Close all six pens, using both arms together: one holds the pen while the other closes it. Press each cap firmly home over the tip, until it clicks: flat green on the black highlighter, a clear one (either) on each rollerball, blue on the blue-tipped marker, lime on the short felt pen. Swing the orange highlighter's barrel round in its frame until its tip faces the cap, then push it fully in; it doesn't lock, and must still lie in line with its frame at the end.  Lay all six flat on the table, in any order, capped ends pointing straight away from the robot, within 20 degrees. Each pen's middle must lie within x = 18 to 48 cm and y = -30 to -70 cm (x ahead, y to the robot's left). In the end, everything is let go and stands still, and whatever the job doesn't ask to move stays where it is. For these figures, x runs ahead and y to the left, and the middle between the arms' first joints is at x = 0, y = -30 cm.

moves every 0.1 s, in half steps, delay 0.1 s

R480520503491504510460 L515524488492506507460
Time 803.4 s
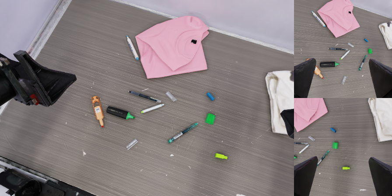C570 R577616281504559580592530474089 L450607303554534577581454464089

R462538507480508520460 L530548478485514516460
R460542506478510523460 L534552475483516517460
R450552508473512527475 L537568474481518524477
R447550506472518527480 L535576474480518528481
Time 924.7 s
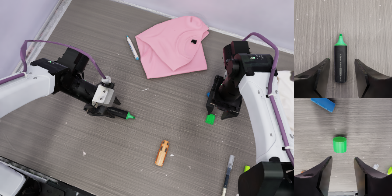C570 R550676300502600500594499465039 L472674302581553475469501405042

R495492498
R502494499
R503494501
R503494503
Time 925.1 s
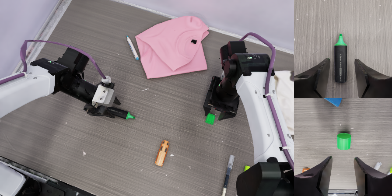C570 R548676300500600499594499466039 L472674302581553475469501405042

R503494503
R503494503
R503496501
R503496501
R503496501
R503496501
R503496501
hold
R505514502500502500500 L507516502
R508528504 L510528503
R508532504 L510530503
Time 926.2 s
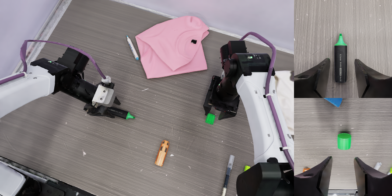C570 R548676300500600500594500466039 L473674303581553475469502405042

R506542500 L510540498
R506546498 L508548493
R506548498 L507552489492500503500
R506540498 L505550483492500503500
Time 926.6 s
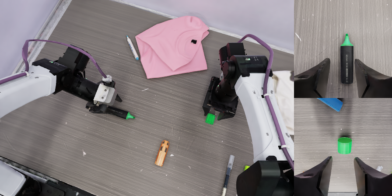C570 R548679300500600500594500466039 L474676305582553477470505405042

R506538498 L506548481492500503500
R506540498 L505544479492500503500
R507540495 L508544480492502503500
R507540495 L506544481491502505500
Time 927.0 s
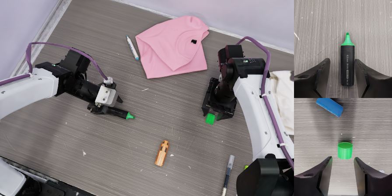C570 R548681301500600501594500466039 L474678305582552478471506405042

R506540494 L505544479491502505500
R506536494 L503540478491502505500
R506534494 L503538478491502505500
R506532494 L501536478491500505500
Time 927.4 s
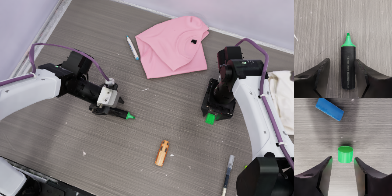C570 R548683301500600501594500466039 L475680305582552478471506405042

R507530491494502500500 L501536478491500505500
R507530489494502500500 L500534477491500505500
R507530489494502500500 L499532479491502505500
R507530489494502500500 L500528481491502505500
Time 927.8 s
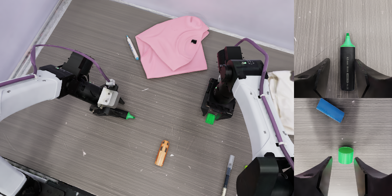C570 R548683301500600502594500466039 L475681304582552477471505405042

R505524492 L498520490495500504500
R505518496 L498508494
R501514497
R499512496
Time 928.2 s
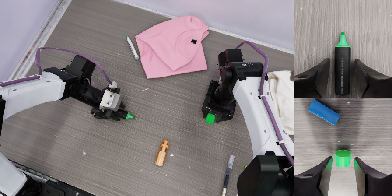C570 R549685301500600501594500465039 L475684303581553476471501404042

R499510496
R499506498
R499504498
hold
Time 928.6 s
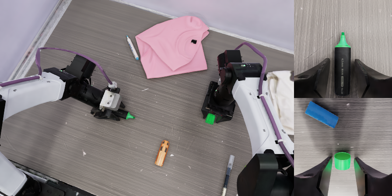C570 R549687300500600500594499465039 L475684303581553476471501404042

hold
hold
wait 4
R500498500500500500461 L497500499501502502460
R500498500500500500461 L497500499501502502460
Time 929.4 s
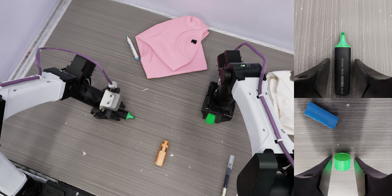C570 R549687300500600499594499465033 L475684303582553476471501404036

R500498500500500500475 L497500499503502501471
R498498501500500500476 L498500501503502501475
R498474501500500500476 L492480503503502501475
R498452501500500500476 L486462503503502501475
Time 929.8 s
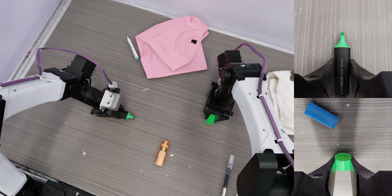C570 R549687300500600499594499465025 L475684302581553475471501404025

R490422484503510503490 L496432482496496512490
R482402468507520508490 L508400463491492522490
R473408442507530512490 L524392449491484529490
R465406434512536515490 L533400437488480532490
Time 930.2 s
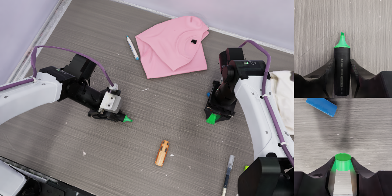C570 R548681298499600498592500461025 L475678298577559474470498405025

R470420451514532514490 L520436448485476529490
R469440460514534516490 L515458448481466530490
R464458464514536516490 L520462448483460530490
R467472463512532515490 L524460455487462524490
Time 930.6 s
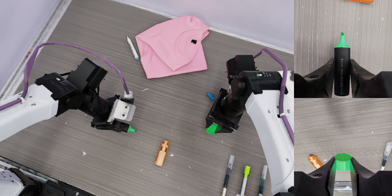C570 R545671287493600500585506448025 L478670287568569476477489403025

R465466462512534517490 L528456447490458519490
R460460466518534519490 L528460447491450516490
R463464469515530518490 L526468454491454512490
R459466464513532519490 L533466450493450505490
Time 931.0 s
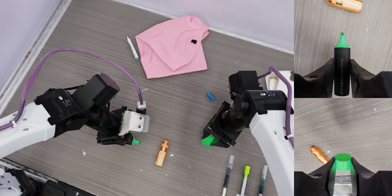C570 R541670278487599502575511435025 L482665276562577482492484402025

R456466461512536521490 L539466454494444500490
R461476463509530518490 L536470466494448496490
R453474458509532520490 L545464460492448490490
R444472456510534522490 L549462465492442484490
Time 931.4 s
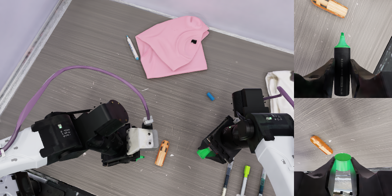C570 R537667270481598506563517424025 L485663265559580490510481402025

R447480460507528521490 L546466475494450483490
R440476458507526519490 L549464472492452477490
R433480462507524519490 L553462477490450474490
R431486455504522518490 L553464477490452474490
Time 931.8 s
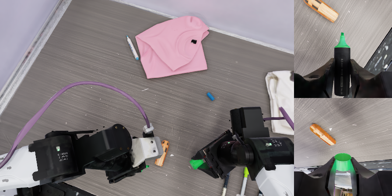C570 R530666262475596510551522417025 L488662258561579500528478406025

R447486470505518515490 L561460468487454469490
R470484494506514511490 L561458476485454465490
R484488508506508506490 L561460480485456465490
R490492508504504505490 L562460488488462466490
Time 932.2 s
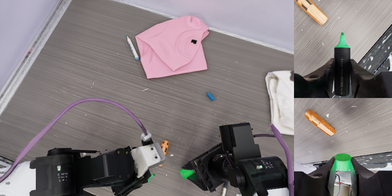C570 R524665257472595512543524413025 L493662251565576506541472413025

R491494503504502505490 L561458497488466466490
R491494503506500504490 L558462502491472469490
R491494503 L553470504490476474490
R494494500 L550474503491480476490
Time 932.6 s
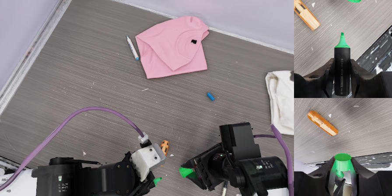C570 R524665258471595513541525412025 L497660248570571511548464420025

R496494499 L547476502492482477490
R497496499 L547476500492484477490
R499500498 L545476501494486479490
L539476503495488481490
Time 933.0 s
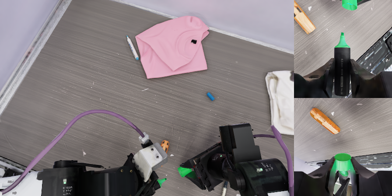C570 R523664258470594515541527413025 L500660247572569513551460424025

L532476506496490482490
L528474507498492484490
L526476508498492484490
L525476506498494484490
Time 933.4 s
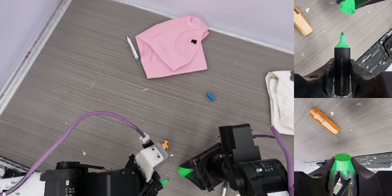C570 R523664258470594515541527413025 L502660247573568513552459425025

L525476506499494485490
L523478504500496487490
L517482505498496490490
L511486502499498492490
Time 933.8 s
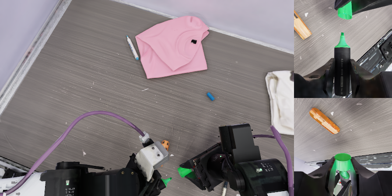C570 R523664258470594515541527413025 L504659247575565515552456427025

L507492502
L503496501
hold
hold
